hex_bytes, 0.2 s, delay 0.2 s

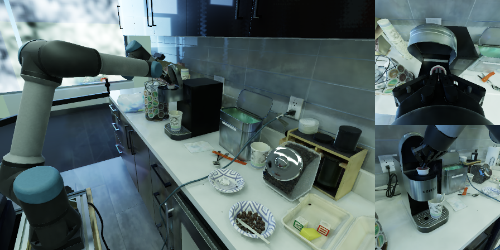R -111 259 1223, 59 70 40, 56 0 -83, 1. Camera 599, 0 41 91, 100 0 0

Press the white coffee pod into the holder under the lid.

7E080081F800800800FEC
